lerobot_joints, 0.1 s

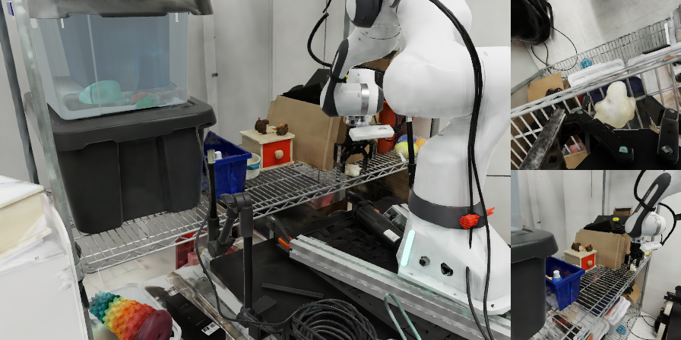R joints -25 53 -7 -94 8 150 -18, 584 -351 19, 4 -4 -100, 30 95 -2, 77. Camera -428 650 569, 80 -48 -37, -52 -85 -1
{"j1.pos": -24.7, "j2.pos": 52.8, "j3.pos": -6.6, "j4.pos": -94.4, "j5.pos": 8.1, "j6.pos": 150.4, "j7.pos": -17.9, "grip.pos": 87}

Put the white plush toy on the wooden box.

{"j1.pos": -25.1, "j2.pos": 54.1, "j3.pos": -6.3, "j4.pos": -93.3, "j5.pos": 8.2, "j6.pos": 151.9, "j7.pos": -18.4, "grip.pos": 87}
